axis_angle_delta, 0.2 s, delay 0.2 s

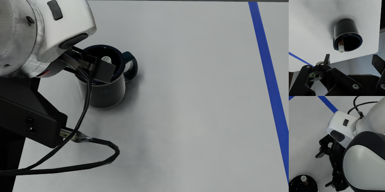R 368 -101 195, 31 50 -81, -80 60 6, 88. Camera 385 -496 618, 13 58 -80, 97 -22 0

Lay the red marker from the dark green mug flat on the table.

position: 1.0 0.5 0.3; rotation: 0.23 -0.78 0.58 7.0
